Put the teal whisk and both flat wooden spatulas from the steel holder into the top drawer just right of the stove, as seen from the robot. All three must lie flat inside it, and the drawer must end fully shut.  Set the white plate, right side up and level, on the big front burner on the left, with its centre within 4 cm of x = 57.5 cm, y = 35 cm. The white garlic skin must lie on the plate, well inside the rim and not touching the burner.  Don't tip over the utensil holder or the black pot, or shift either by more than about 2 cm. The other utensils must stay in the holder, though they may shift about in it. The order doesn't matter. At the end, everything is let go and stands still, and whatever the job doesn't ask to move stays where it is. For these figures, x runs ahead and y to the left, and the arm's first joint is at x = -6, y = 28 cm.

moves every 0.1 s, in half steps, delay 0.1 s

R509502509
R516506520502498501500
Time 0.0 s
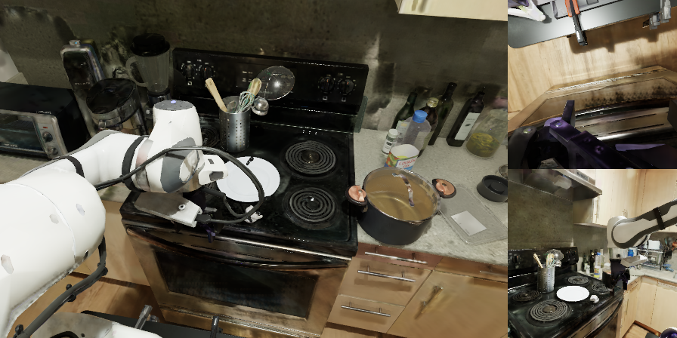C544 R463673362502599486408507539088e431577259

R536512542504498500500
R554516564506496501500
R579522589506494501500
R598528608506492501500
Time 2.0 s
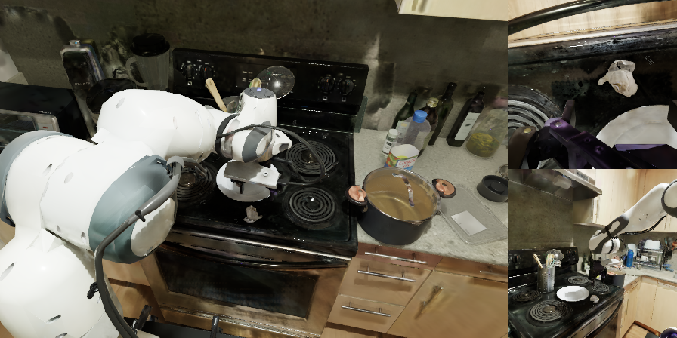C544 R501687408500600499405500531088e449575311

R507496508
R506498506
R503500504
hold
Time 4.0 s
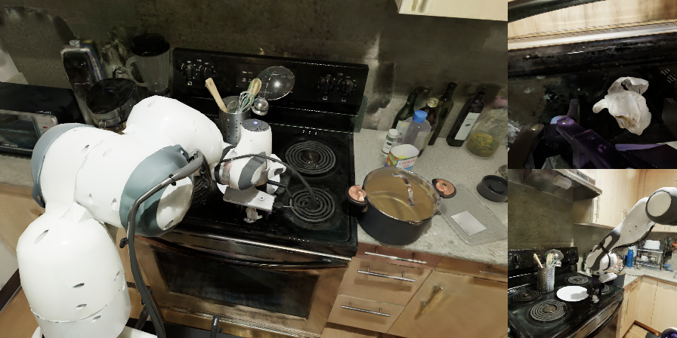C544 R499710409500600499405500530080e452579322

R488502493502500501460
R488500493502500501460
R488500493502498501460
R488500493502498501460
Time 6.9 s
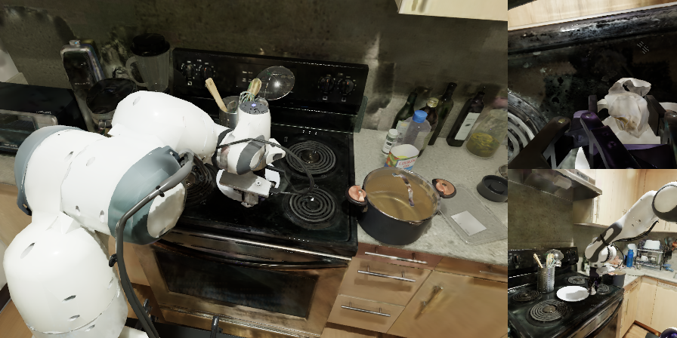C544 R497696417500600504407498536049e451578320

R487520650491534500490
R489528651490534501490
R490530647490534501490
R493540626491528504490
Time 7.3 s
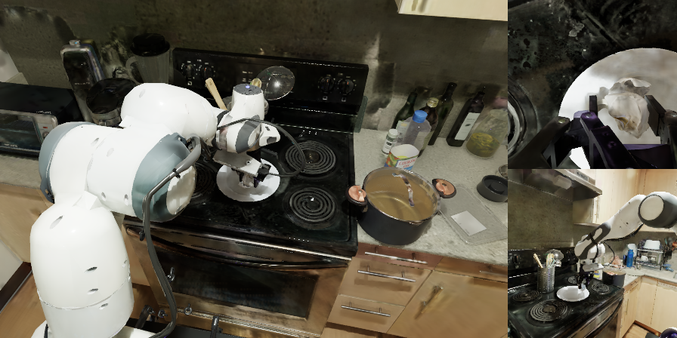C544 R495696436501600503413499550048e452584331

R495546606492524502490
R496560578494518503490
R496570557494514503490
R494566536494510503490
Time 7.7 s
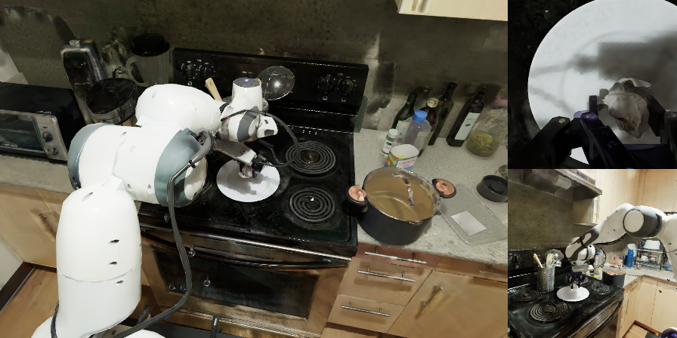C544 R495701448501600503418499557048e453591341

R494556524494508503490
R494538519496506503490
R493524517
R494516515
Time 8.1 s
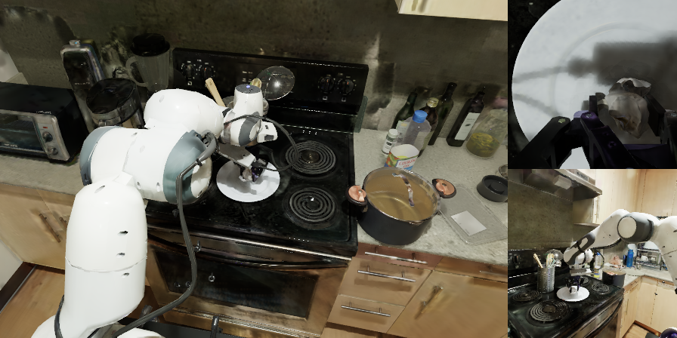C544 R495707450500600501419500559048e454595345

R492514514
R493514512
R493516512
R493516510
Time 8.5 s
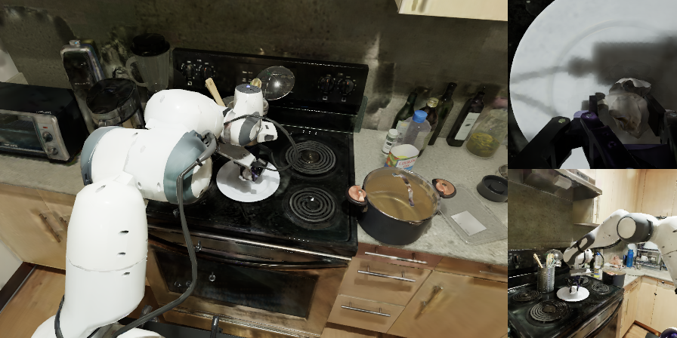C544 R495707450500600501420499560048e454596346

R493512508
R495506504
hold
R502496496
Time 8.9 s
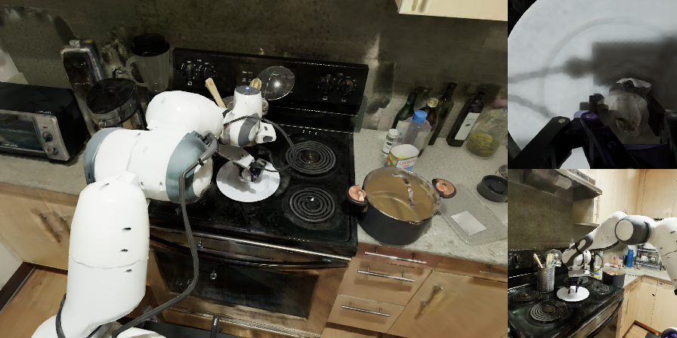C544 R494709452500600501420499560048e454597348

R503496495
R502496492
R502498492
R501498494
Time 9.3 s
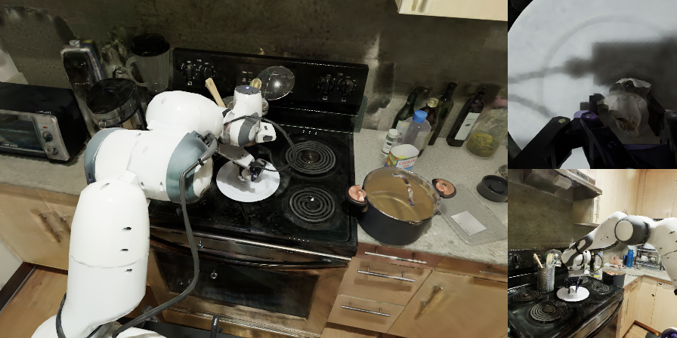C544 R494709452500600501420499560048e454597348

R500498496
R499496497
R499496497
R499496497
R499498497
R498498499
R498498499
R498498499
R499498497
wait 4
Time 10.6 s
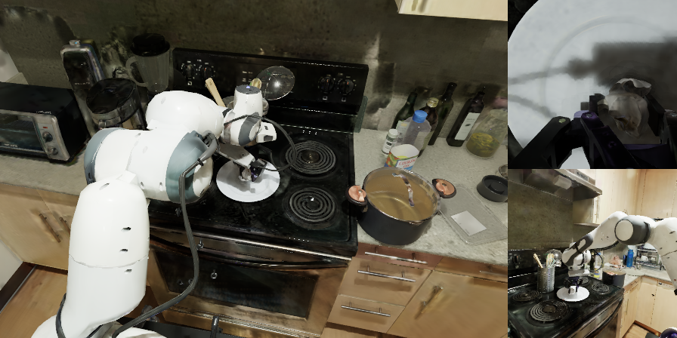C544 R494709452500600500420499561048e454597348

hold
R499500497500500500528
R499500497500500500528
R499500497500500500528
R499500497500500500519
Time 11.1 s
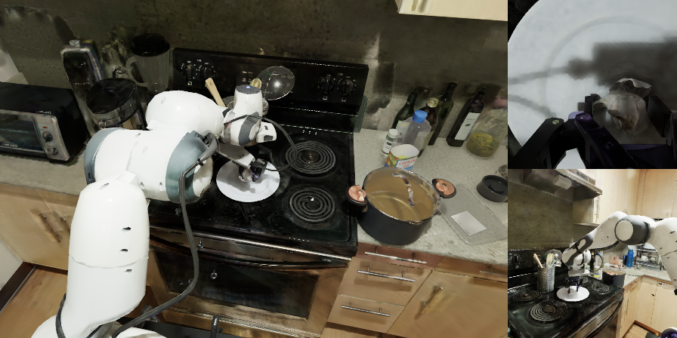C544 R494709452500600500420500561066e454597348

R499488497500500500510
R498476499
R498450499
R498428499
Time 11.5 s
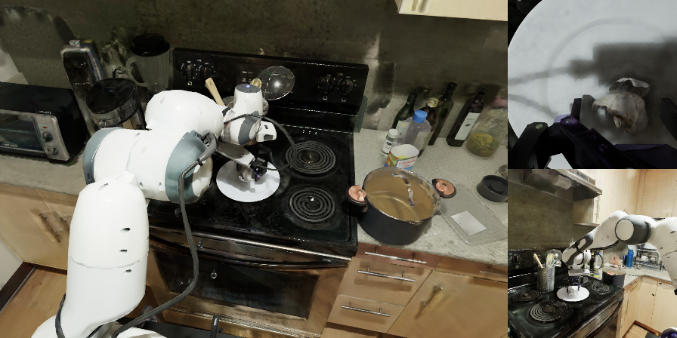C544 R494707451499600500420499561076e454596347

R503420495503502504500
R509420491506504506500
R519436481516508513495
R526452469524512522495
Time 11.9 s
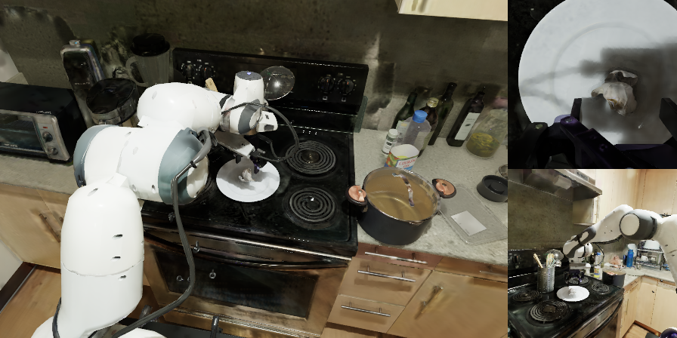C544 R494694451497600503422495562075e454591341

R538474448533516532491
R545488438543520537495
R547496430548524537491
R545500426550526538495
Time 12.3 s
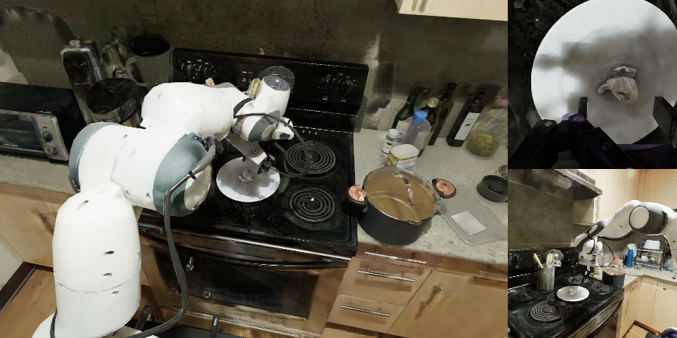C544 R499691444480596519430473566065e457587334

R542500427551526537491
R540502431549526536495
R542508432549524536489
R543514434549522536495
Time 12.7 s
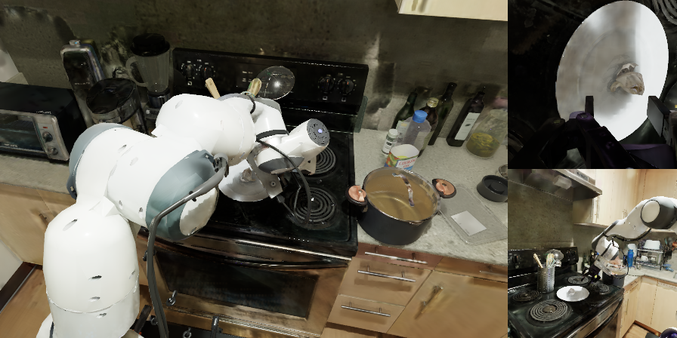C544 R506691433462579549452438562055e462582323

R535522439545516534490
R533528447543512530500
R528532461535506524492
R526536473531504519500
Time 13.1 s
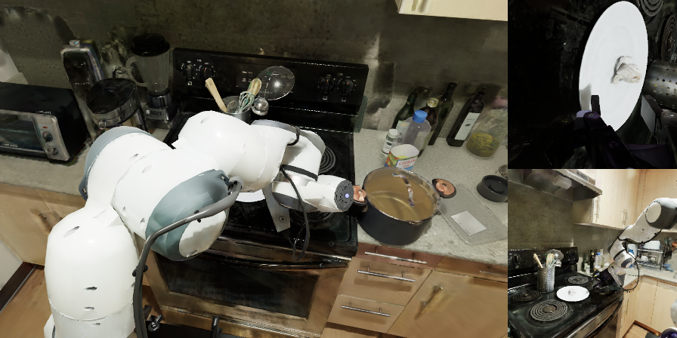C544 R511693423455558568469418548044e467582319

R521536486522502514500
R518534496515500510500
R514526503509500505500
R512518507
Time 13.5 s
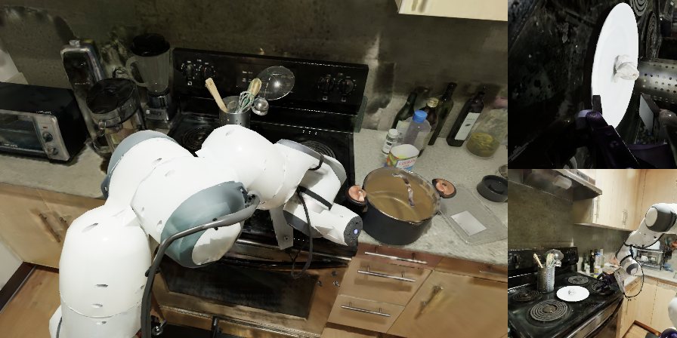C544 R512697419452548574475412540041e471584319

R513512509
R513508509
R513510509
R513510509
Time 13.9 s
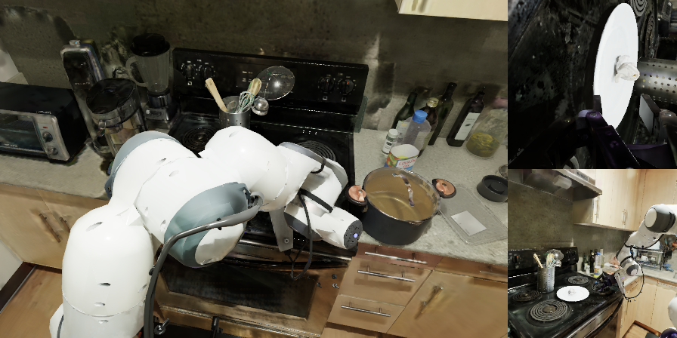C544 R512697419452547574474412540041e472585320

R513510509
R512510507
R509508505
R504506502
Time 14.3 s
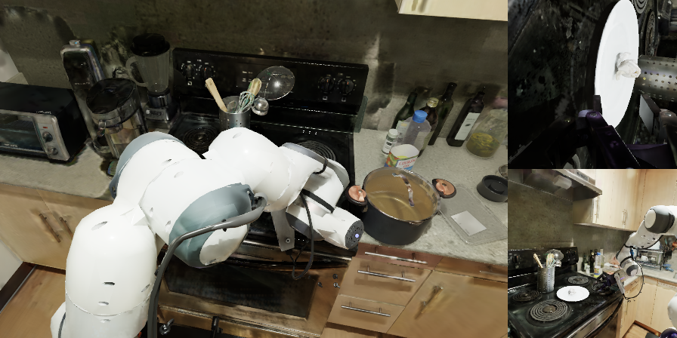C544 R514698420452547574475412539041e473586320

hold
hold
R498496499
R498496499
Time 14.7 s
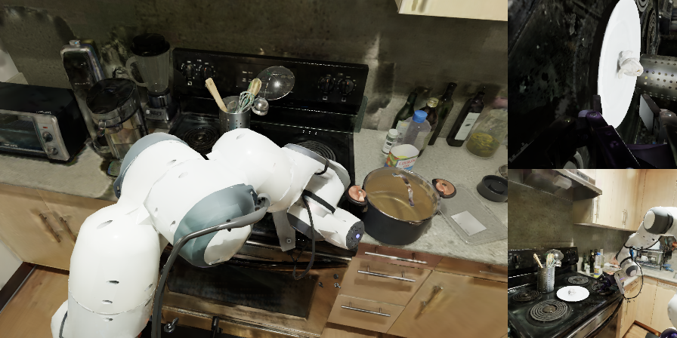C544 R514699421452547574475411539041e474587321

R499496497
R497498496
R497498496
R497498496
R497498496
R497498496
R497498496
R497498496
R497498496
R497498496
R497498496
R493510501
R488522505
R481538515496500500500
R477552526
R479552534
R483548539
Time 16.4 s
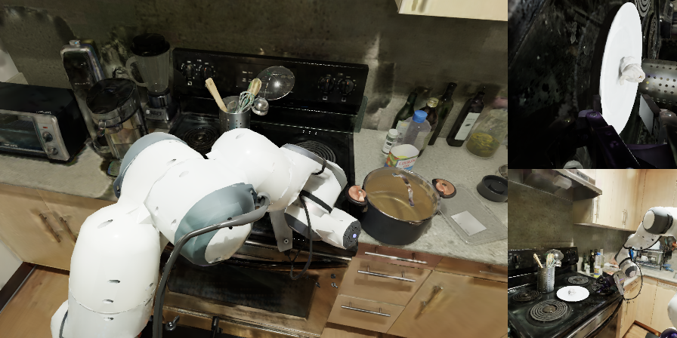C544 R511701421451547573475412540041e474587322

R491540538
R496532537
R501524535
R504522534
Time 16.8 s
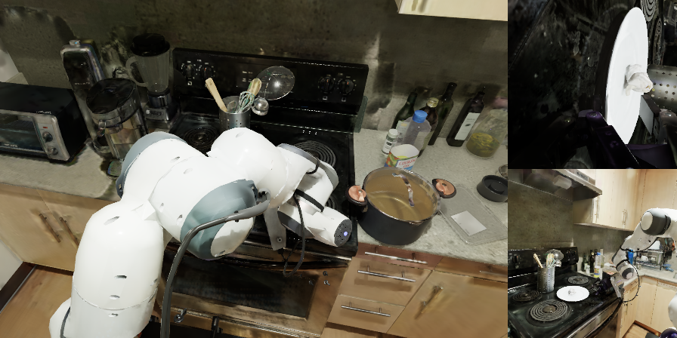C544 R507704424450547573475412540041e474588324

R506520535
R505520537
R505522537
R505522537
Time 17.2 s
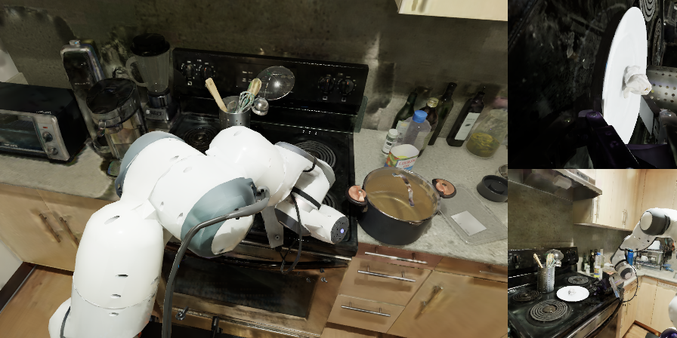C544 R506704427450547573475412540041e474588325

R505522537
R506522535
R506522531
R508522527
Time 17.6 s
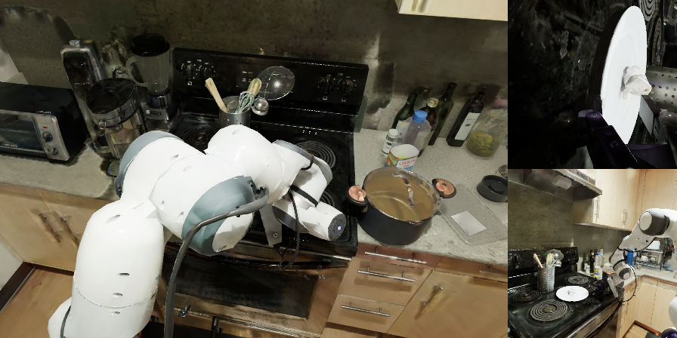C544 R505704429450547573475412540041e473589325

R509522525
R510522524
R510522524
R509520521
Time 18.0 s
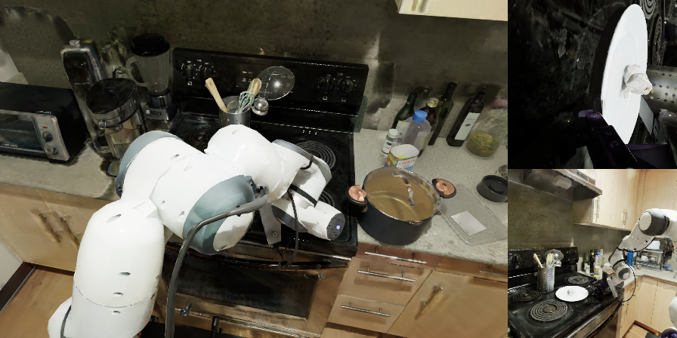C544 R505705430451548573475412540041e474589326

R506514515
R506506506
R505502498
R503502495
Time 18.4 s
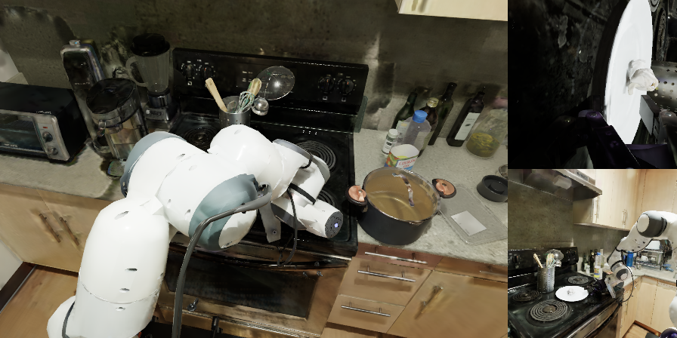C544 R505707433452548574475412541041e474590328

R501502494
R501502494
R501502494
R501502494499500497460
R501502494498500499460
R498500495500498500462
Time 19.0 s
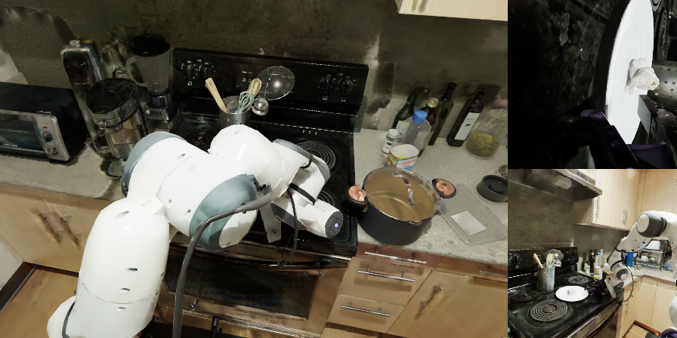C544 R506707432453548574474412541033e475591328

R497496496500498500473
R496490498502498501483
R496488498502498501493
R496488498502498501495
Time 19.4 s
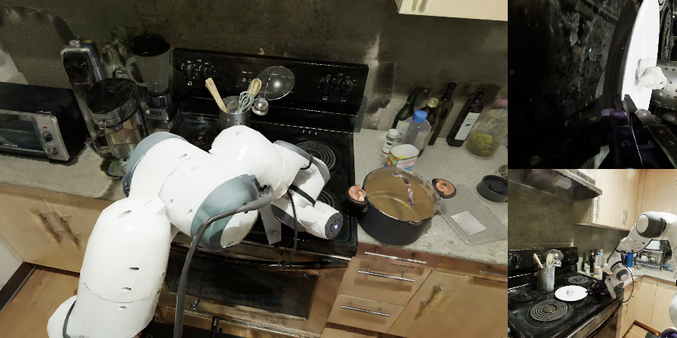C544 R506709432453549573474413541006e475591328

R496488498502498501495
R496476498502498501495
R496466498
R496444495
R495426493
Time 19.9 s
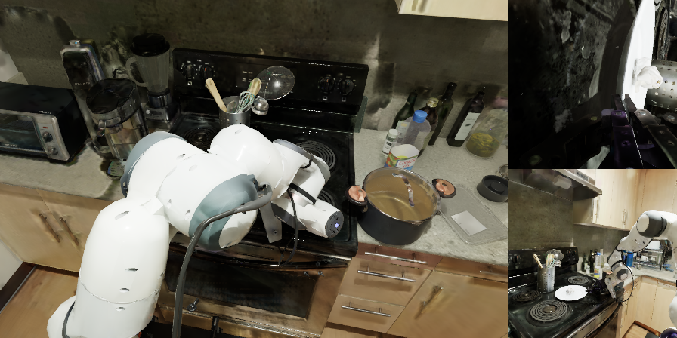C544 R506705433453548574473412539004e474590327

R482424488
R469426486
R442442485499500506497
R419456486499500506497
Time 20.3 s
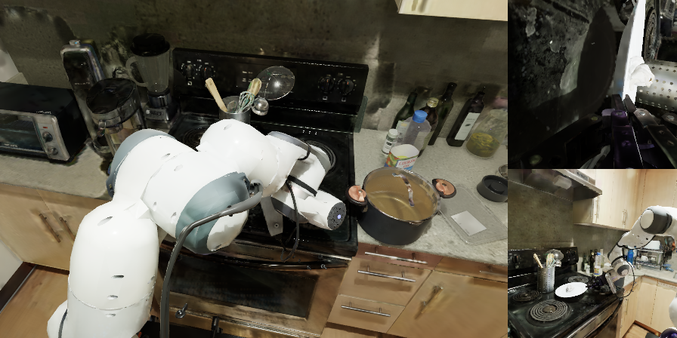C544 R506698433453548574472412539004e471586324

R389472487501500507497
R370482493502504508497
R357486495503506506497
R353490493504506505497
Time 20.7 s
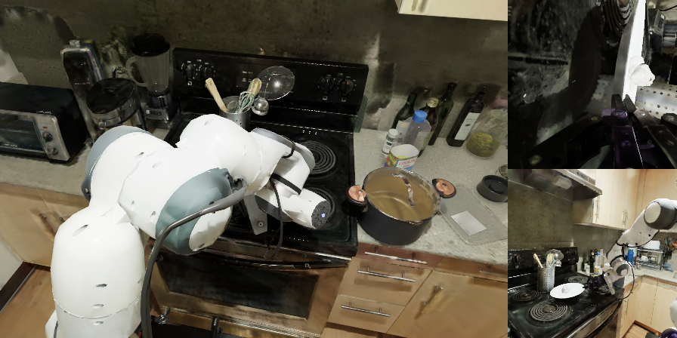C544 R489695432450546573475411538004e464582321

R355488490505504503497
R361488488506504501497
R374486488506506501497
R385486490506506501497
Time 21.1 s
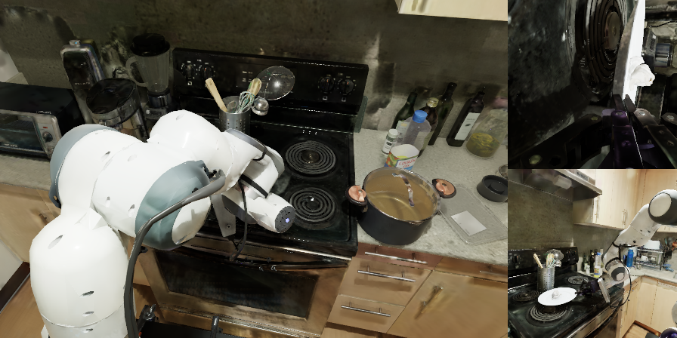C544 R467696431448543574477410536004e457579319

R405490491504506500497
R422494492504506500497
R448504495504506500497
R470514497503504499497
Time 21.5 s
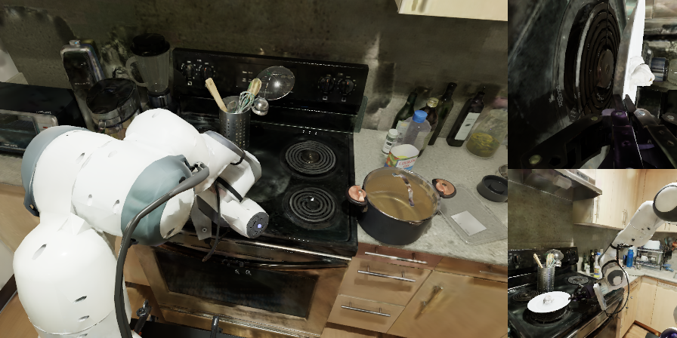C544 R453697430448541575478409535004e453577318

R488518500
R498522504
R500522509
R501522510
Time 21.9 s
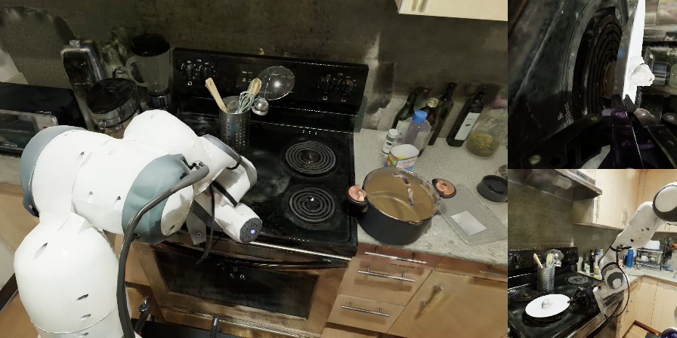C544 R451701428448541575477409535004e453578318

R502514513
R504506514
R503500515504504500497
R503498515
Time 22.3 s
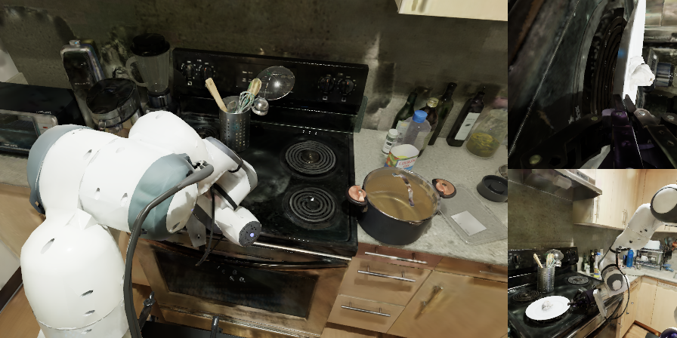C544 R451702428449542575477409535004e453578320

R503498515
R501498514
R500498512
R497498510
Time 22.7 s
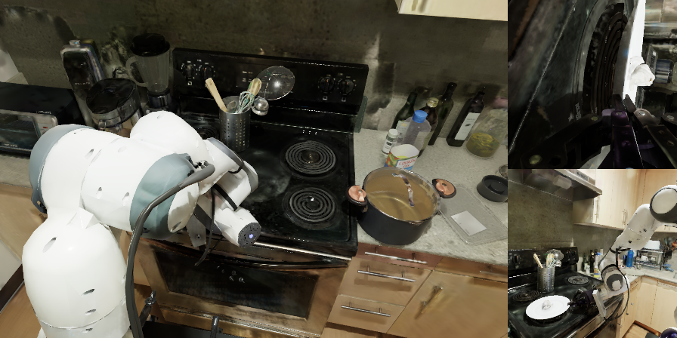C544 R452703429450541576478409534004e454579320

R496498507
R496498503
hold
hold
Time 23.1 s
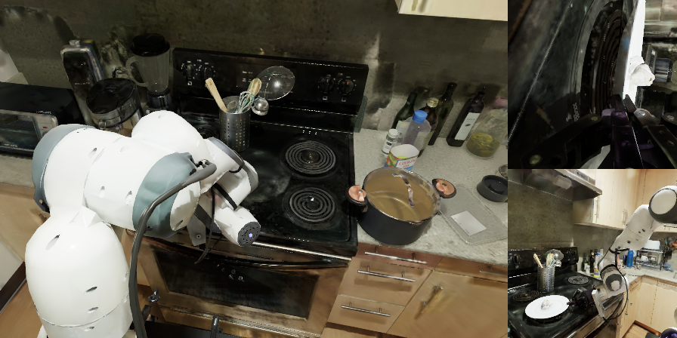C544 R452703430450540577478409534004e454579321

hold
hold
R499498497500500500528
R499498497500500500528
R499498497500500500525
